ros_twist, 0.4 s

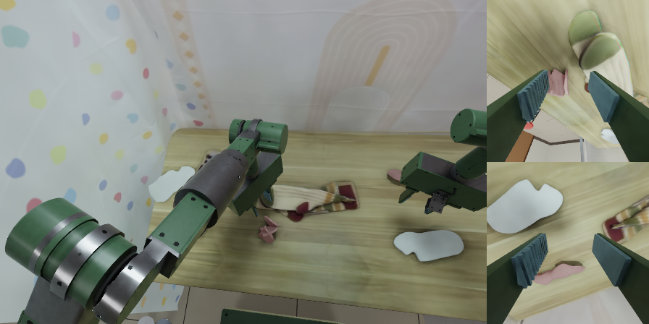R 472 -289 113, -7 14 -99, 31 94 12, 55. L 448 82 91, -16 -10 -98, 80 -60 -7, 50. Camera 221 16 817, 42 15 -89, 11 -99 -12

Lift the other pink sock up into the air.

right_twist: {linear: {x: -0.100, y: 0.232, z: -0.003}, angular: {x: 0.79, y: 0.40, z: -0.96}}
right_gripper: {position: 0.055}
left_twist: {linear: {x: 0.000, y: 0.000, z: 0.000}, angular: {x: 0.00, y: 0.00, z: 0.00}}
left_gripper: {position: 0.050}
